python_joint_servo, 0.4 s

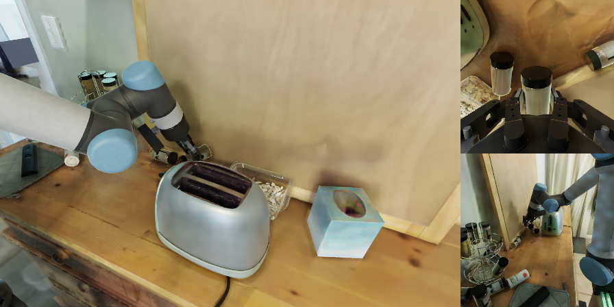R joints -219 -85 121 -150 -82 170, 526 -218 100, 39 -15 -91, 45 89 4, 40. Camera 35 -561 526, 75 34 -57, 44 -90 5
arm.servo_j([-3.831, -1.483, 2.111, -2.610, -1.440, 2.961])
arm.gripper.move(0.040)

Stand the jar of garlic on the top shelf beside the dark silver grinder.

arm.servo_j([-3.876, -1.515, 2.144, -2.641, -1.347, 2.118])
arm.gripper.move(0.000)
